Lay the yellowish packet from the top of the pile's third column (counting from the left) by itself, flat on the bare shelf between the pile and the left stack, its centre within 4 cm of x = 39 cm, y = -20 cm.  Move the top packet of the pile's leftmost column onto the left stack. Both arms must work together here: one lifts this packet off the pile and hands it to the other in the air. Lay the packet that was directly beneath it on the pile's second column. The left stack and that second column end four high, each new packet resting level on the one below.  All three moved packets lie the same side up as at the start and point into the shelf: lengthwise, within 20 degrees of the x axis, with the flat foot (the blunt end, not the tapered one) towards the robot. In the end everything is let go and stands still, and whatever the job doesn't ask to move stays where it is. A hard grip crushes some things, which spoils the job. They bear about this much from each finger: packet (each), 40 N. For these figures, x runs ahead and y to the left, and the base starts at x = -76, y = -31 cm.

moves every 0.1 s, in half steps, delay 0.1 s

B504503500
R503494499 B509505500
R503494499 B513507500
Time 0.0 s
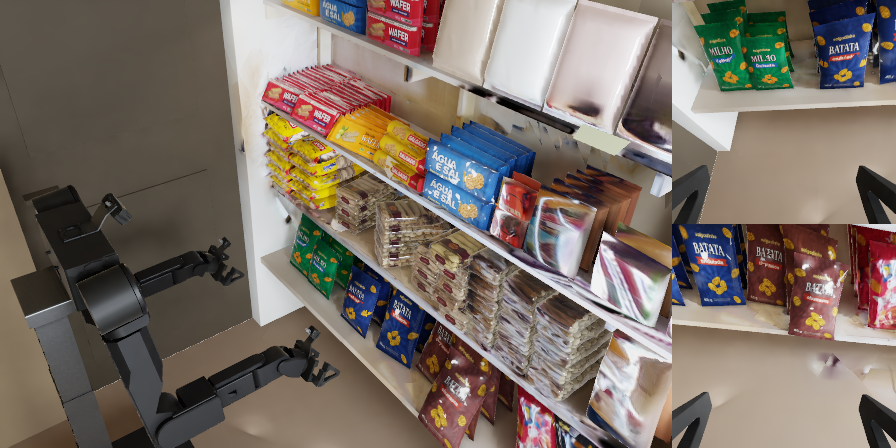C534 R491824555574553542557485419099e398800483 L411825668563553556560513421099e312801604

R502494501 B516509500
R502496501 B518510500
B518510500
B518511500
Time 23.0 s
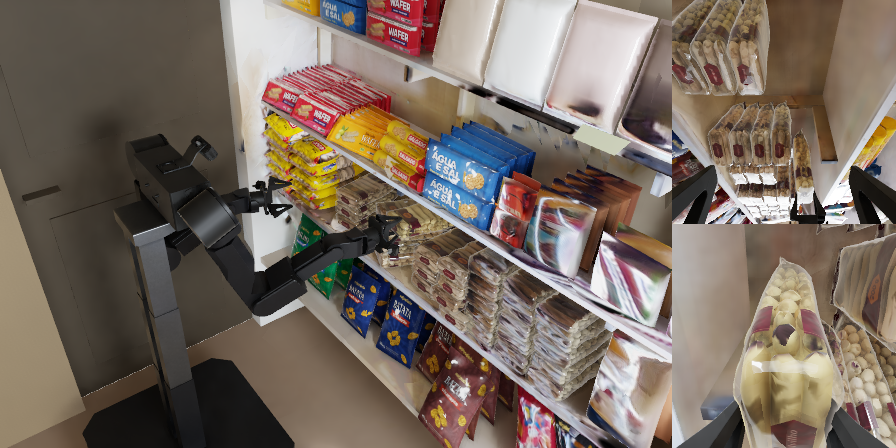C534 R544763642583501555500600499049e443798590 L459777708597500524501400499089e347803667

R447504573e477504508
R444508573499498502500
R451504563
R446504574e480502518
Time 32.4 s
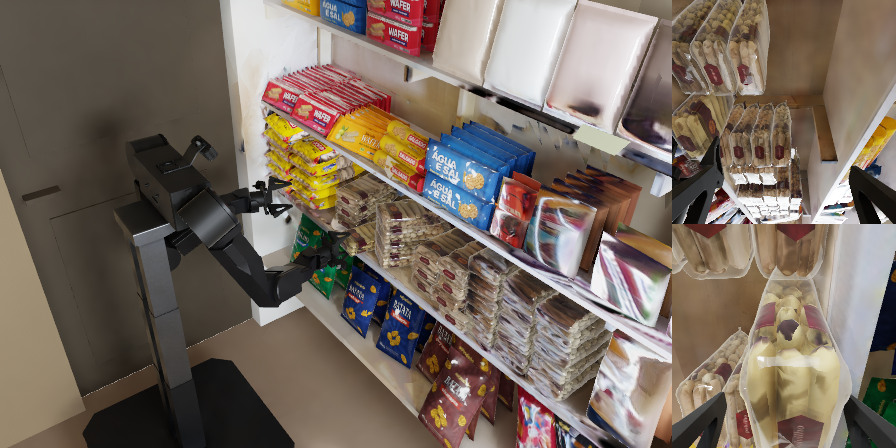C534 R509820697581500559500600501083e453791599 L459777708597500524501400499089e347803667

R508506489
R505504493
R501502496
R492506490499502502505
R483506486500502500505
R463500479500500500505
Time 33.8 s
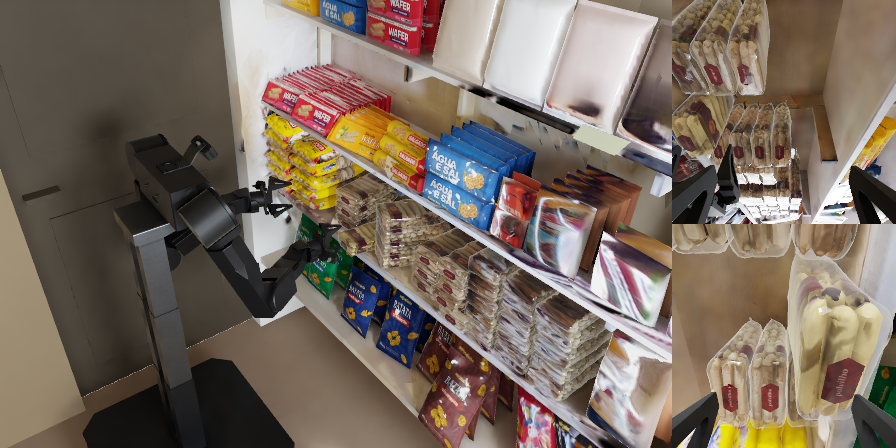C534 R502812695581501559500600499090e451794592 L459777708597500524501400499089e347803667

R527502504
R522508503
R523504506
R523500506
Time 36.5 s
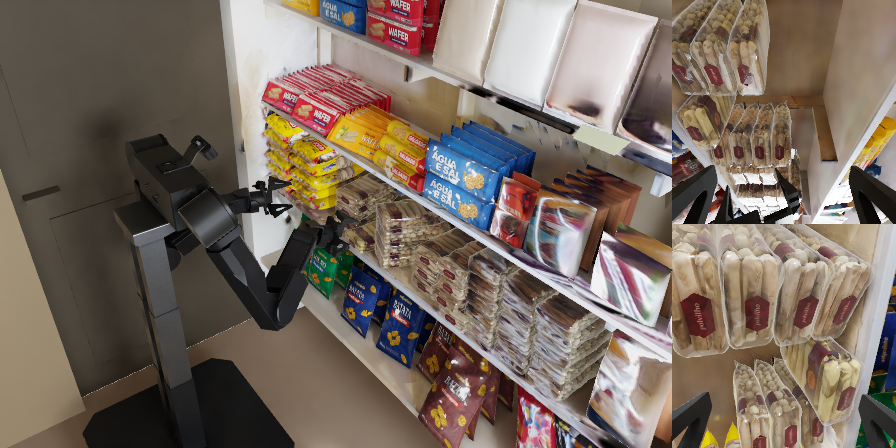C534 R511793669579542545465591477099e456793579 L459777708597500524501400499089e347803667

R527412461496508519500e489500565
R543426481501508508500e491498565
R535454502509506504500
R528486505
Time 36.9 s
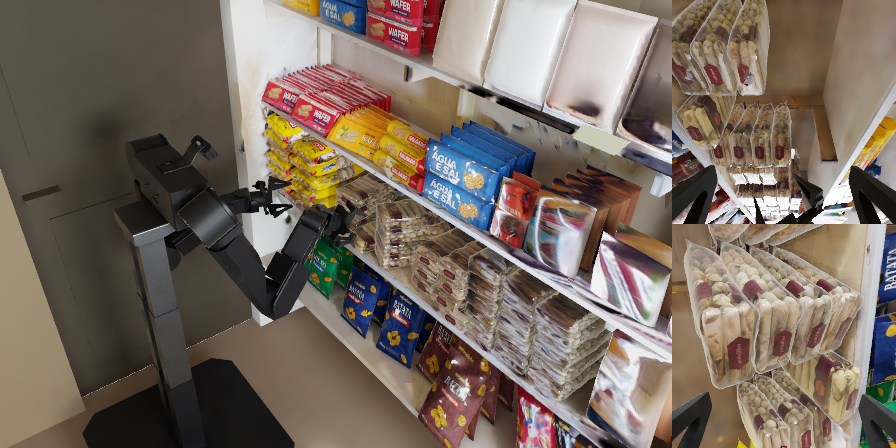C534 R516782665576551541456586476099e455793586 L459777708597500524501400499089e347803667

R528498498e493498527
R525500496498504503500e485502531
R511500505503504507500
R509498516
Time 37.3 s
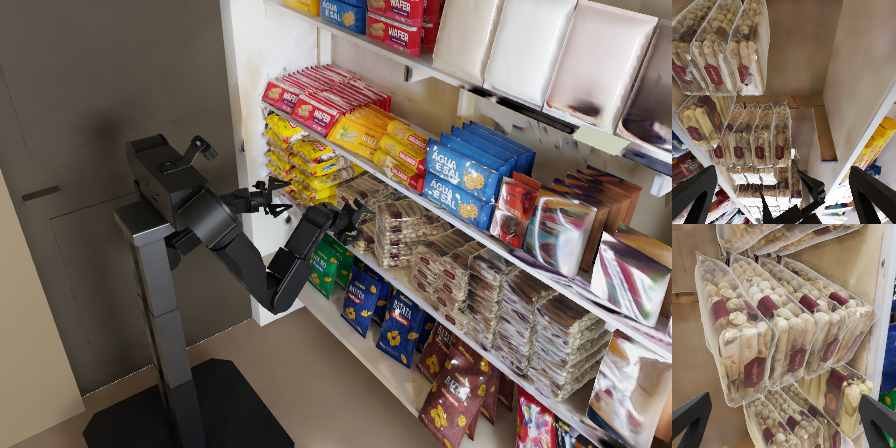C534 R522780665576551540455586476099e456792590 L459777708597500524501400499089e347803667

R514500508
R515504503e493500517
R514500500e490500518
R505500503
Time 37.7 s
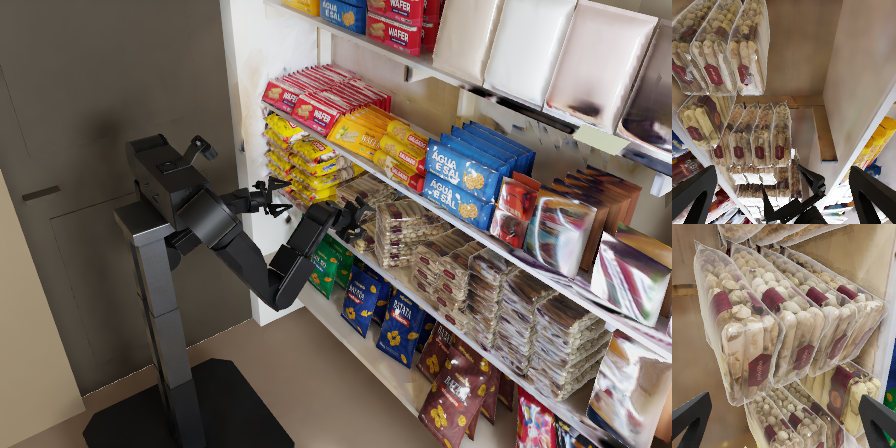C534 R525780666576551540455586475099e457791592 L459777708597500524501400499089e347803667

R498500506
hold
hold
hold
hold
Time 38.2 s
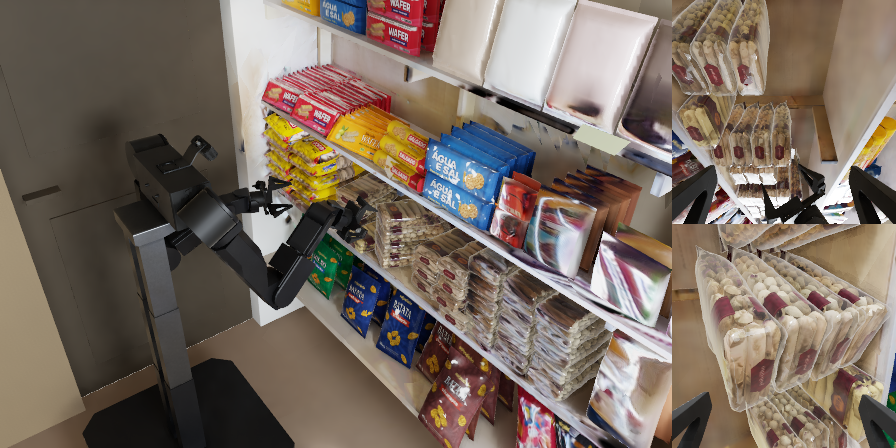C534 R525780667576551540455586476099e456791593 L459777708597500524501400499089e347803667

hold
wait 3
R511504505
R524506512
R546508522
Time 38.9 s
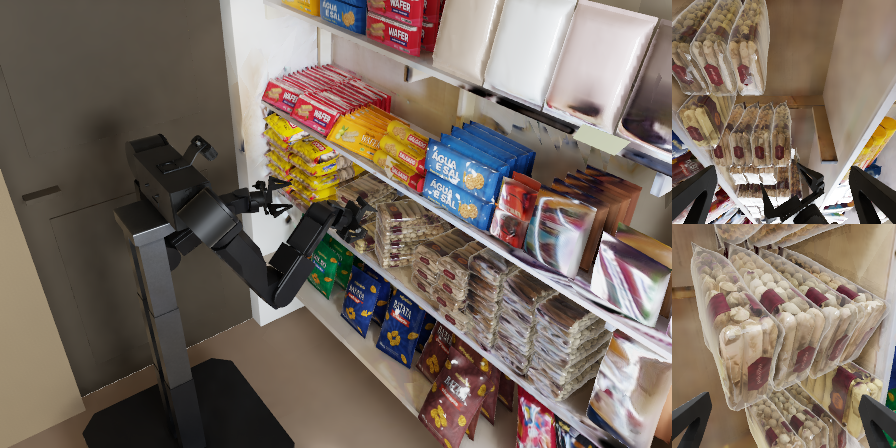C534 R525782668575552541454585476099e458790595 L459777708597500524501400499089e347803667

R561508528
R560518522
R550528513
R532542496493504500500
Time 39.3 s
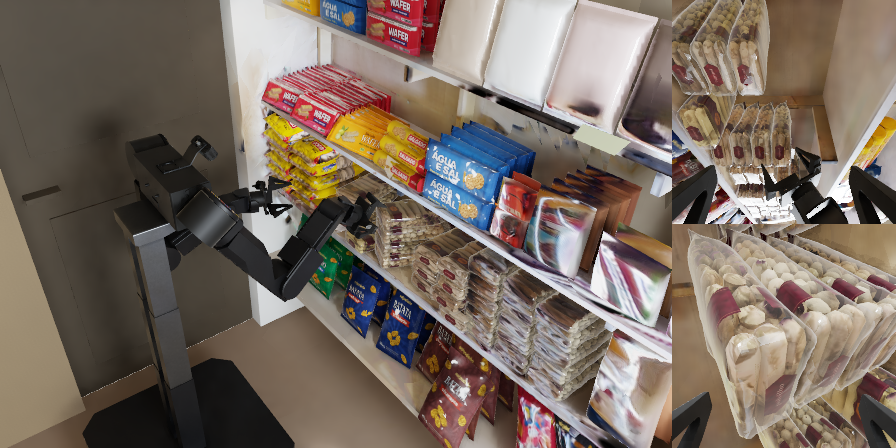C534 R534783676574552543453586478099e462787597 L459777708597500524501400499089e347803667

R522544486494504498500e500504486
R509540484
R501542484494502501500
R487538481493500503500
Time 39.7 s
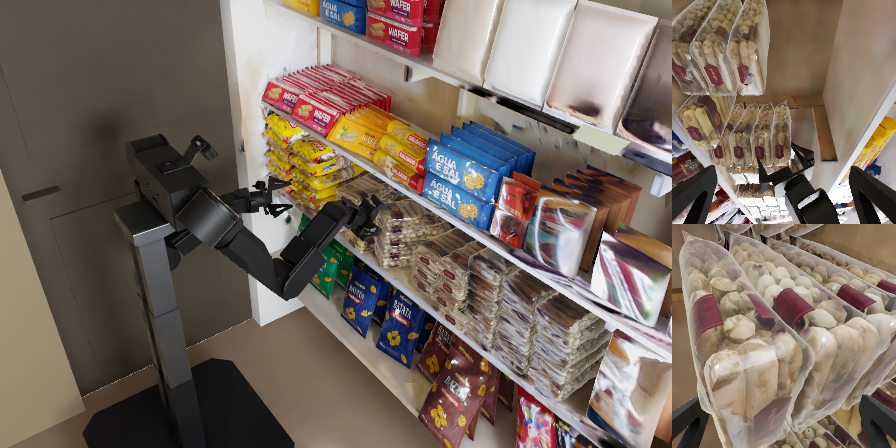C534 R537785676576549543455587480100e462787597 L459777708597500524501400499089e347803667

R476538478492500504500
R464536478492500504500
R457534477493500503500
R456534476493500503500
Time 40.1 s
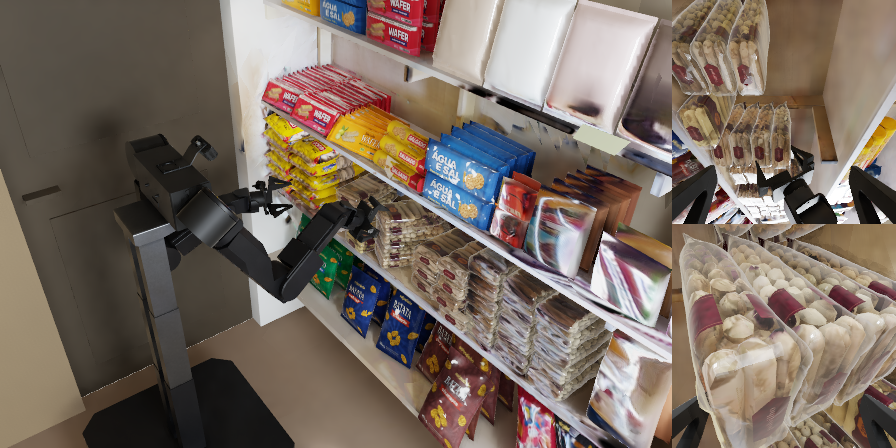C534 R534785675577549542456587480101e461788596 L459777708597500524501400499089e347803667

R452532481495500504500
R455526488495498504500
R455518491495498504500
R464500492495498504500
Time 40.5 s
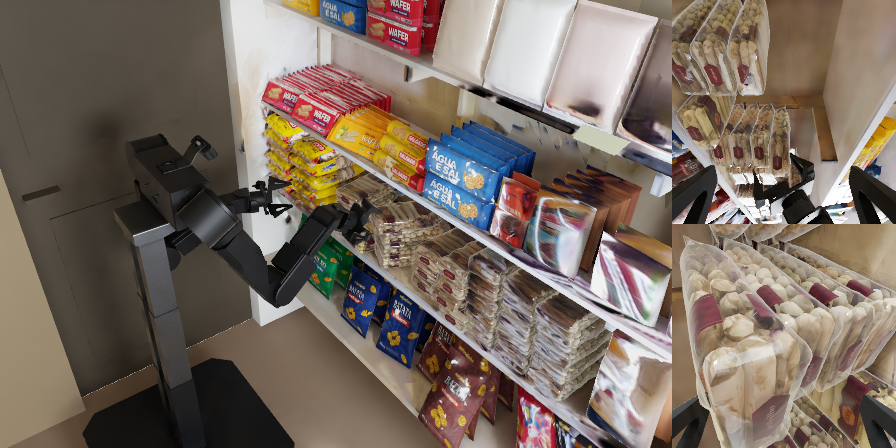C534 R528786672577549541455587479101e456791595 L459777708597500524501400499089e347803667

R472484495
R483476496
R492470497
R496476499
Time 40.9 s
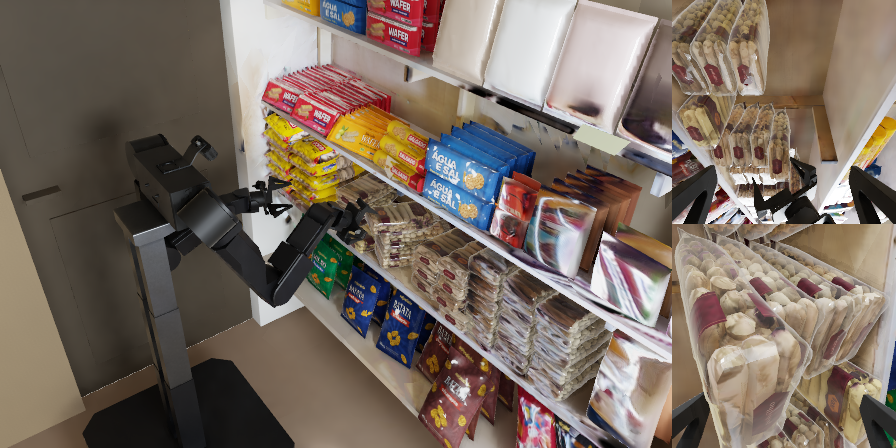C534 R524785671575554539453584474101e455792596 L459777708597500524501400499089e347803667

R499476502
R500482500
R500482500
R500482500
R500482500
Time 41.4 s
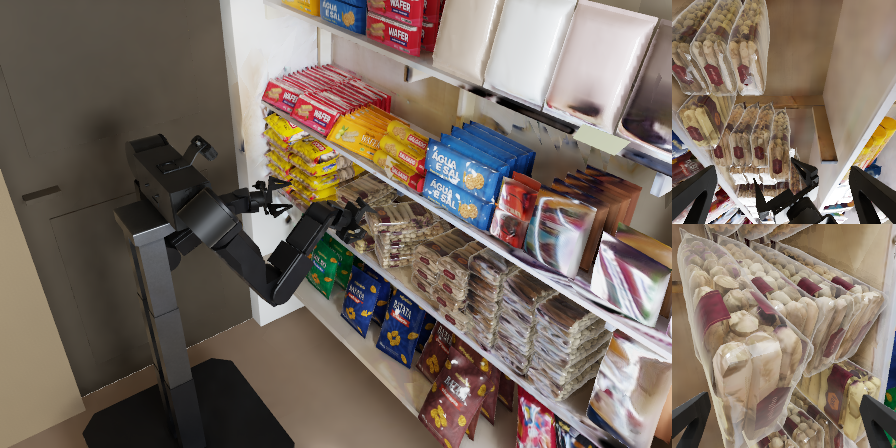C534 R524784671575553539453585475101e455791596 L459777708597500524501400499089e347803667

R500486500
R500494500
hold
hold
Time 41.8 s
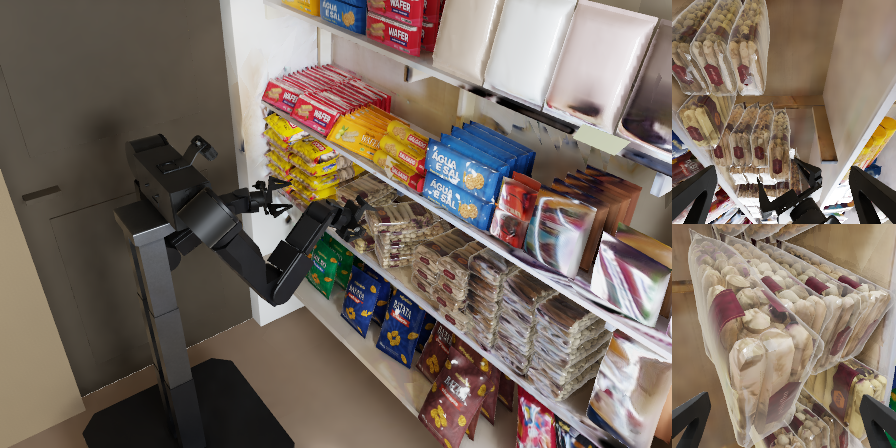C534 R524783671576552540454585476101e455792596 L459777708597500524501400499089e347803667

hold
R501500498505500493500
R502500497506500487500
R502512490508500479500
R501526481508500471500
R503536471505502469500
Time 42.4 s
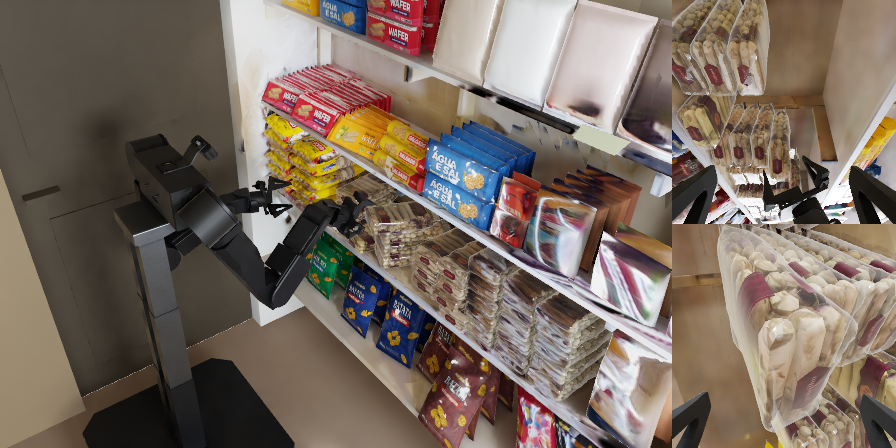C534 R524779673581538545465592486101e453793594 L459777708597500524501400499089e347803667

R503534475506502470500
R504532483508500471500
R505544482504502473500
R511550484499502477495
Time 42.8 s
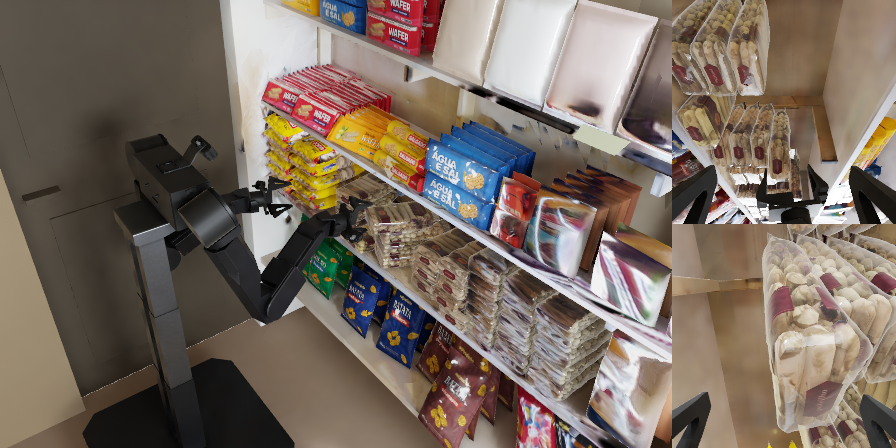C534 R525776670588507546491600501101e450796583 L459777708597500524501400499089e347803667

R514550490497500483495
R527540497494500491490
R535534502491502499490
R527526499490502500490
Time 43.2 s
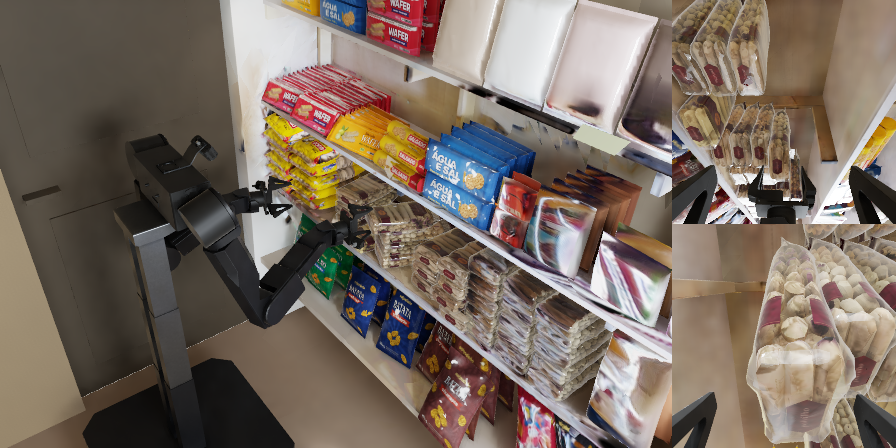C534 R527781671588500547498600503086e450796581 L459777708597500524501400499089e347803667

R524506500494502498490
R518508498496500499490
R517512497494500501490
R512512494493502500491
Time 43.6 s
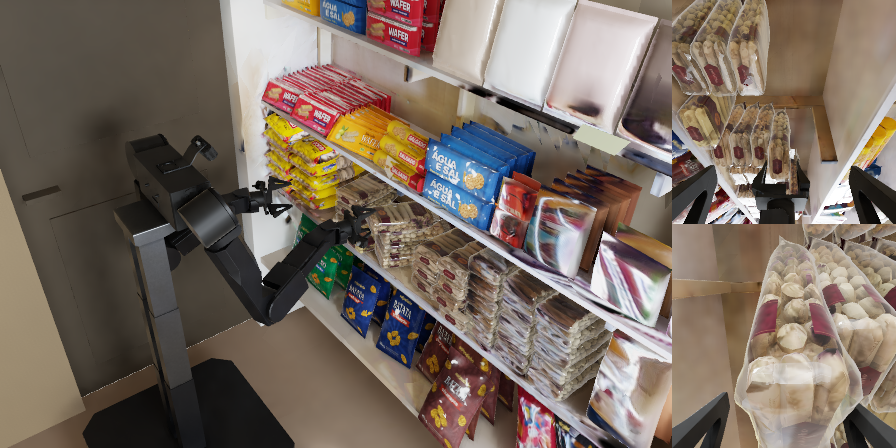C534 R529780672588500547499600503073e452796582 L459777708597500524501400499089e347803667

R510512492494502498490
R507512493496500499490
R507514493496500499490
R507512493496500499490
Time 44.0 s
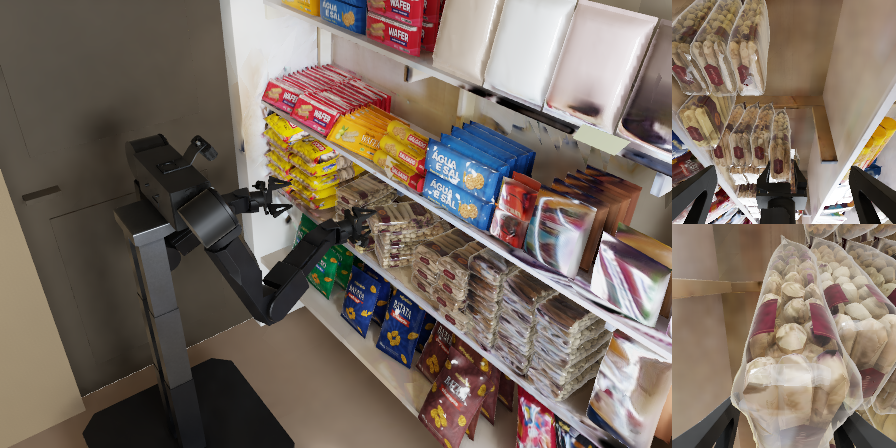C534 R530780673588500547499600502058e452795583 L459777708597500524501400499089e347803667

R507514493494502501490
R509510491496502499490
R506508495498500499490
R505508496497500500495
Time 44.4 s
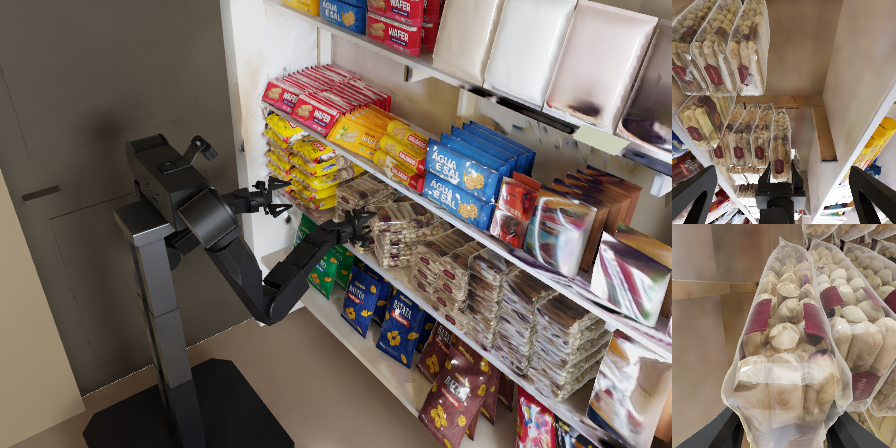C534 R530780672588500547499600502050e452795582 L459777708597500524501400499089e347803667

R502508497497500500495
R498492499500500500495
R496484499500500500505
R491474499
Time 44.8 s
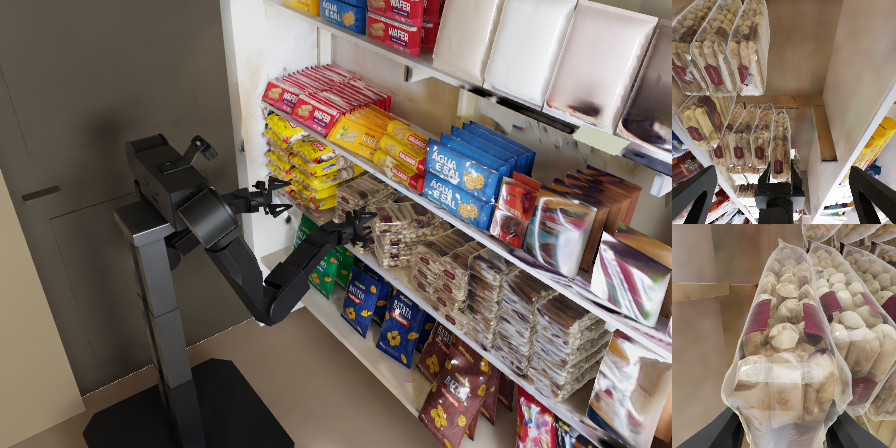C534 R531780672588501547499600500050e453795582 L459777708597500524501400499089e347803667

R490468498
R491472499
R493476500
R494480501
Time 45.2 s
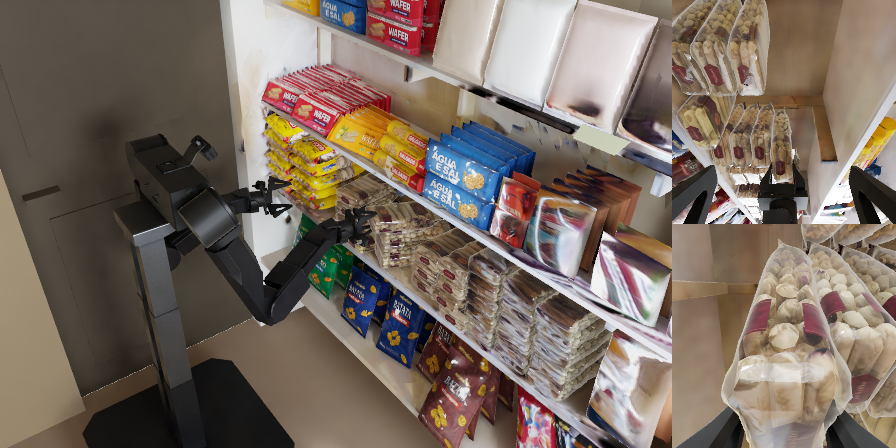C534 R530779671588503547498600498050e453795582 L459777708597500524501400499089e347803667

R494480501
R496482499
R496486499
R497492500
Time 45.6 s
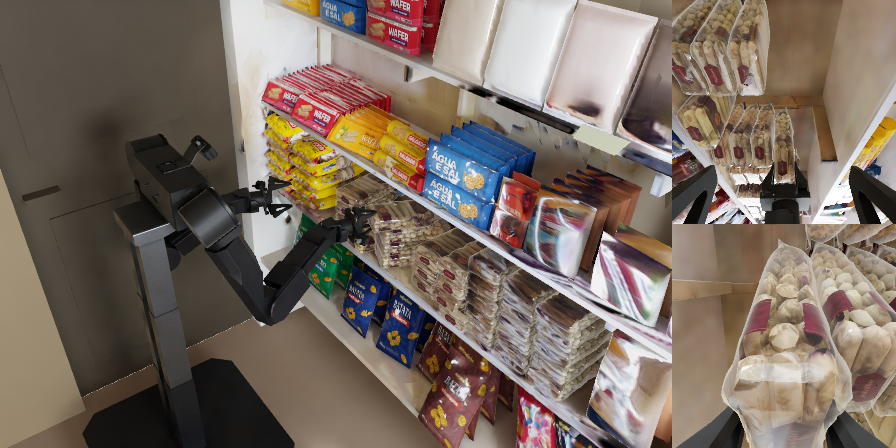C534 R530777671588501547499600500050e453795582 L459777708597500524501400499089e347803667

hold
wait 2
R492500501500494500500 L513498492
R482498505500488500500 L524498483
R471496507500480500500 L545498463
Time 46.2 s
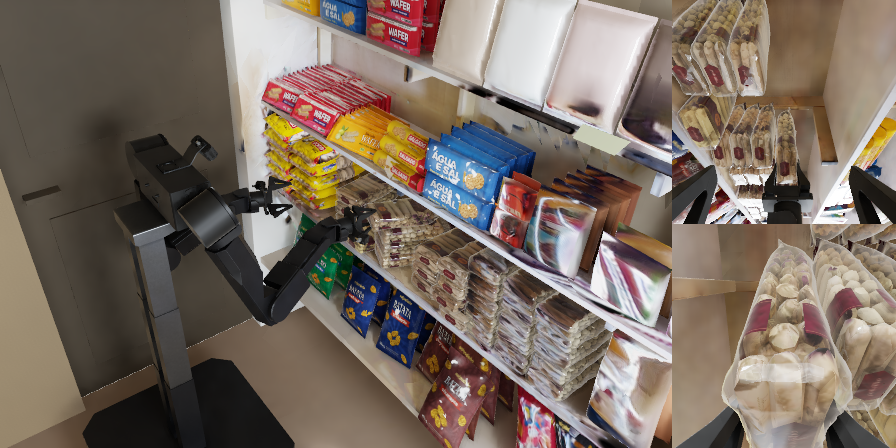C534 R529776672587500549500600500050e453795580 L460778707597501524501400499089e348803666

R462500510497472500500 L562490453
R465500508498476499500 L560494456
R469494505501478498500 L559500458
R466496510500474500500 L561504458e543500508
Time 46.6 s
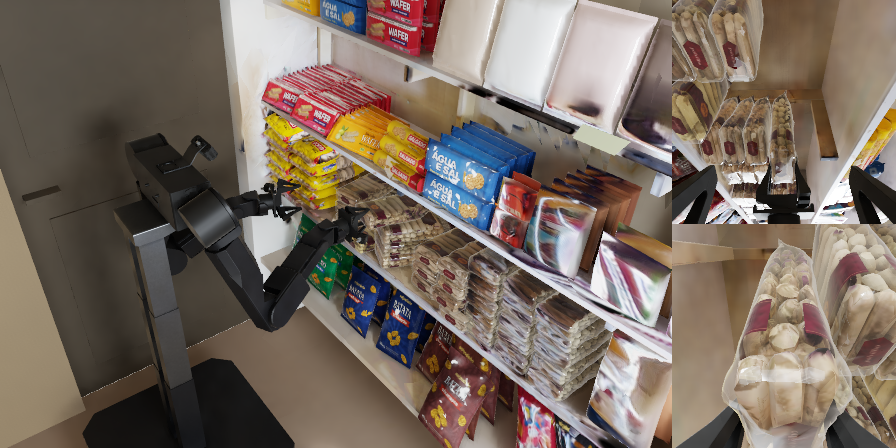C534 R523776673577501564499600500050e454795575 L469776700597500525500400498089e356804665

R464496509498476499500 L564500454e544498514
R467496506500476500500 L563498451498506499500
R463498508500474500500 L564500454
R467500509498478499500 L564504450
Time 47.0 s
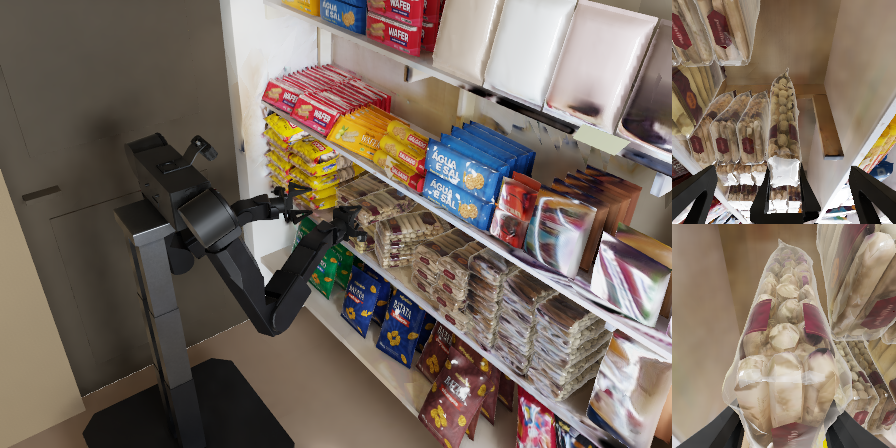C534 R516775675564500577500600500050e456794570 L480775692597500525500400499089e364803666

R477500506500484500500e500500490 L557500457e545494517
R485498504500490500500 L547502467e534492528
R489500502500494503500 L541502470503506502500
R493500503499496502500 L529508483
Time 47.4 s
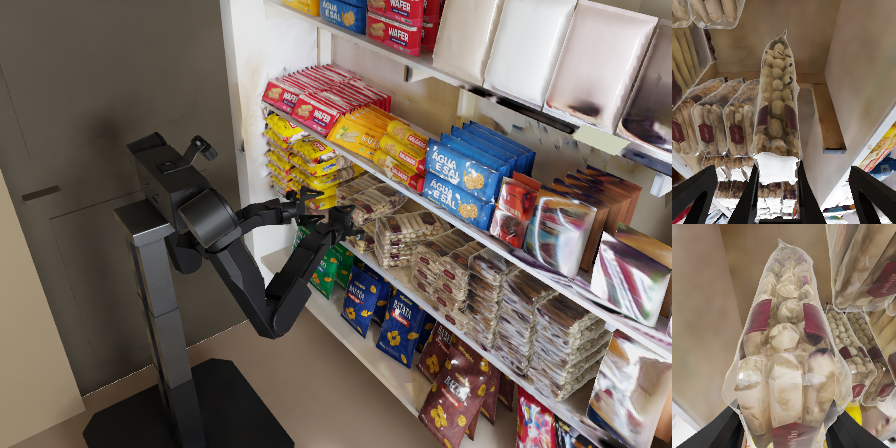C534 R512775677557501582500600499050e456794568 L489774685597499523499400501089e371802666

R494500501500496500500 L525508486
R496500499 L522504486e517494529
L522500486e516492533
L520500485
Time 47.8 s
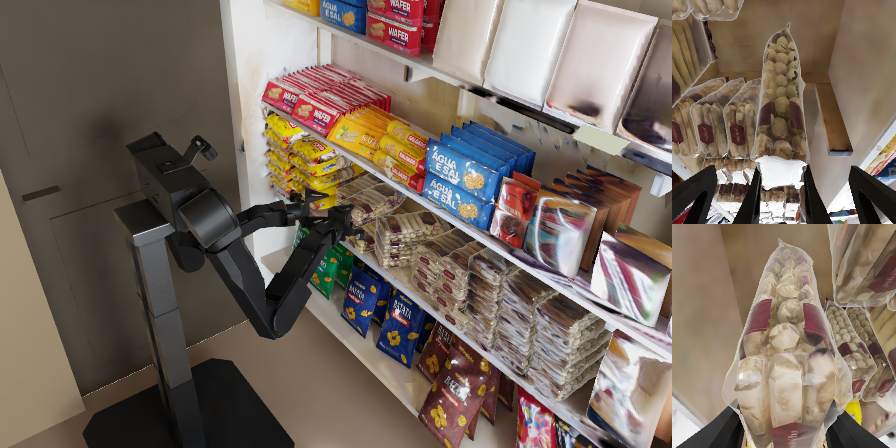C534 R511775677556501583500600499050e456793568 L492774683597499524499400501089e373802668

L514510498
L515510493
L517504490e515492528
L515502493e511492530
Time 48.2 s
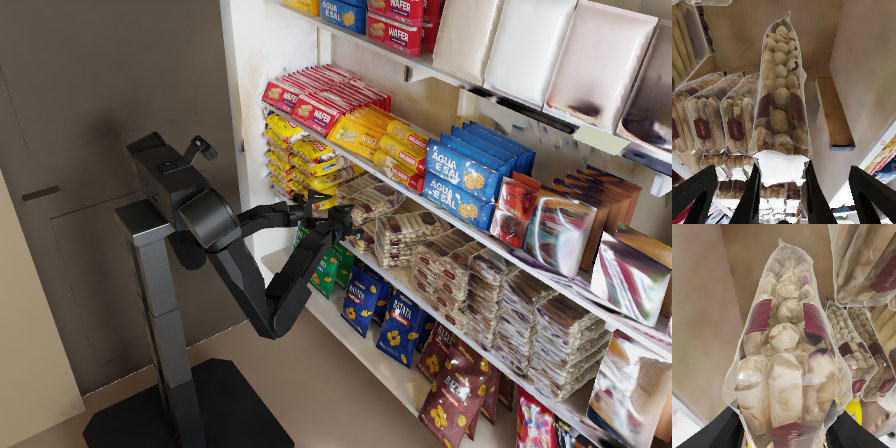C534 R511775677556501583500600499050e456793568 L494774681597500525500400501089e375801671

L510502497
L501510506
L500510507
L500510507
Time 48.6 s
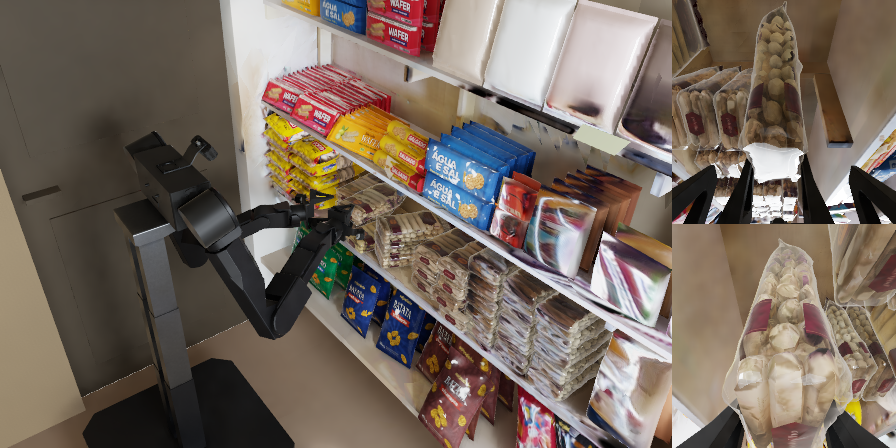C534 R511775677556501583500600499050e456793568 L495773680597499522499400501089e377800673

L501508506
L502504504
hold
hold
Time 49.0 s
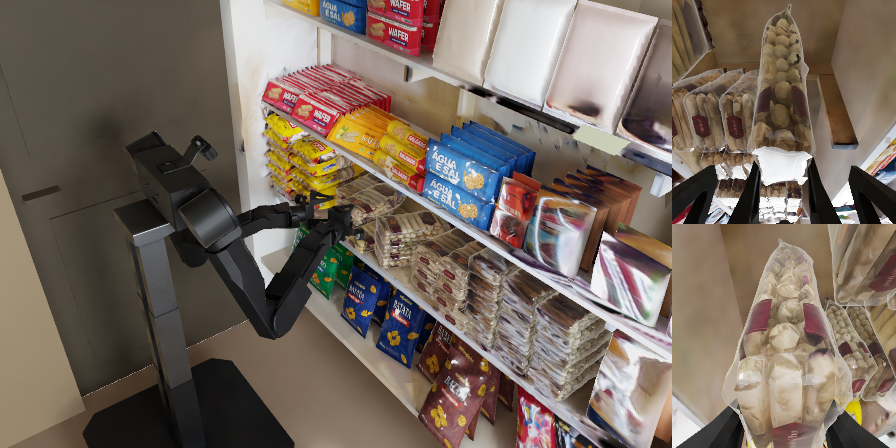C534 R511775677556501583500600499050e456793568 L495775680597500523500400500089e377800673

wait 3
L506498502500498500495
L513500502500498500495
L529500503500498500490
L538498502497500500490e534486521
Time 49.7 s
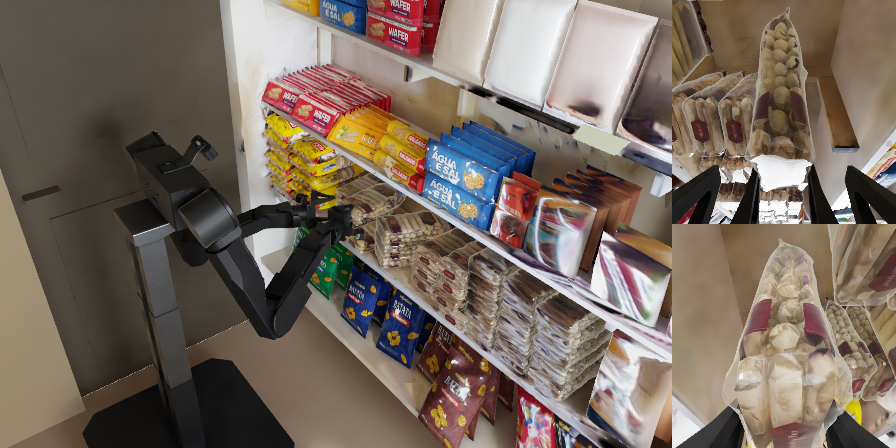C534 R511775677556501583500600499050e456793568 L497775682597500524501400498081e379799675

L533498498497500500490e530486523
L527496492500502500492
L519506497499500502495
L518508498
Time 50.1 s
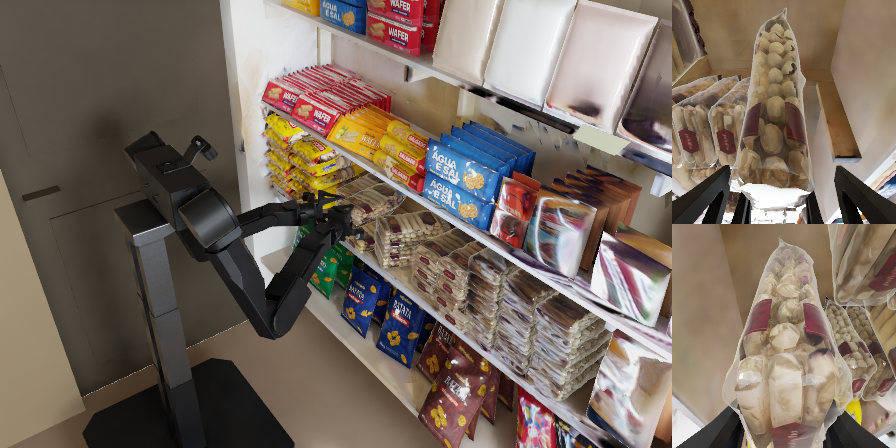C534 R511775677556501583500600499050e456793568 L503775684597501525501400499068e383797678

L519498497e518490520
L521496495e518488523
L520496492
L514506500502498501500
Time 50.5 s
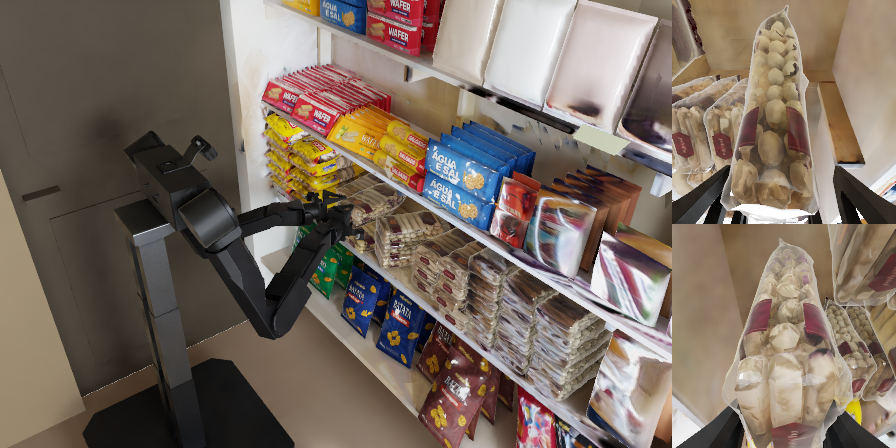C534 R511775677556501583500600499050e456793568 L506773684597500525500400500068e386796681

L508508499
L507502493499502502495e506494512
L505498489498502499495e505494511
L503498492501502498490
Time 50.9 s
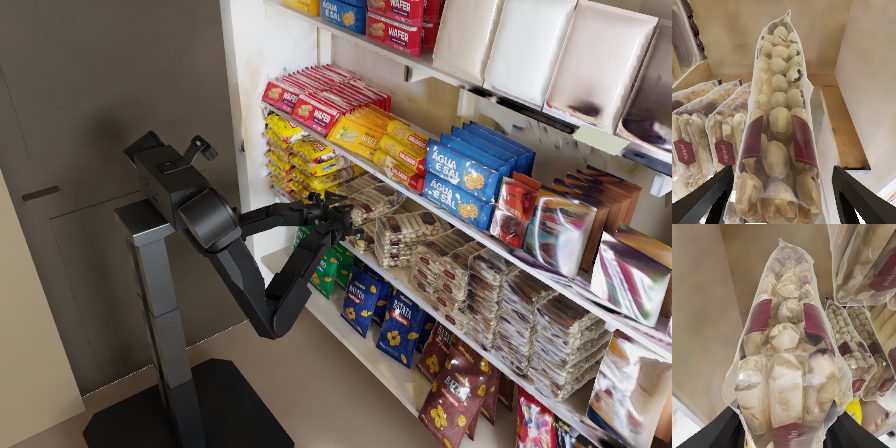C534 R511775677556501583500600499050e456793568 L508774684597500526500400500063e387795682

L501506496499502502490
L499504494499502502490
L498500496498500499490
L500498497498500499490
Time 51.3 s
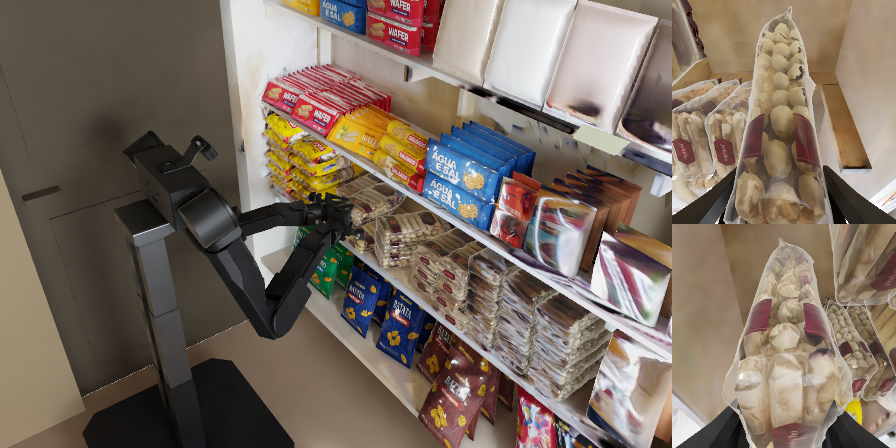C534 R511775677555501583500600499050e456793568 L508775684597501526501400499051e388794683

L499498494498500499490
L500498497500500500495
L500498497500500500495
L500498497500500500495
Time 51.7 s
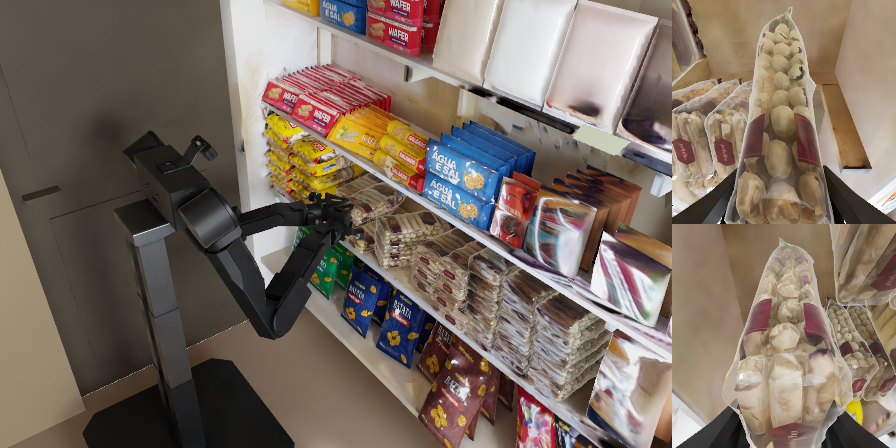C534 R511774677555500583500600499050e456793567 L508775684597500526501400499050e388794683

L500500497500500500505
hold
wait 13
R500500500500498500536
R500500500500498500536
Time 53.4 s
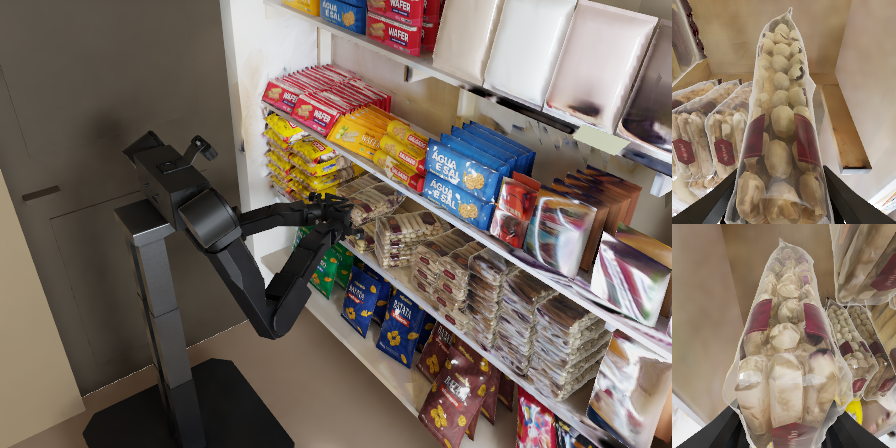C534 R511774677555500584500600500060e456793567 L508775684596501526501400499050e388794683

R501502498500500500526
R501502498500500500507 L499496504
L499496504
hold
